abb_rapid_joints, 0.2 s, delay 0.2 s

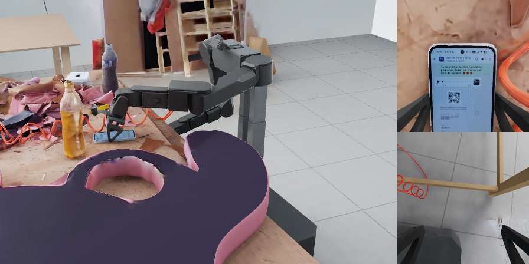R joints 16 8 1 -92 -1 1 43, 418 -254 -361, 55 -6 -83, 7 -99 12, 99. L joints 85 -19 -84 52 84 16 -71, 780 140 15, 32 -10 -94, -30 -95 1, 79. Torso joints 80. Base. Camera 1292 1912 892, -41 -80 -43, -89 46 0
T_ROB_R: MoveAbsJ [15.6,8.2,0.9,-92.3,-0.8,1.1,43.1], vmax, fine, tool0;
T_ROB_R: g_MoveTo 99.2;
T_ROB_L: MoveAbsJ [85.3,-18.9,-84.2,52.3,84.0,15.9,-71.2], vmax, fine, tool0;
T_ROB_L: g_MoveTo 78.9;
Set_torso [80.0];
Set_base [0.0,0.0,0.0];

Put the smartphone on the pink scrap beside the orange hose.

T_ROB_L: MoveAbsJ [87.3,-19.2,-84.2,52.4,84.5,15.0,-73.3], vmax, fine, tool0;
T_ROB_L: g_MoveTo 68.1;
Set_base [-0.1,0.0,0.0];
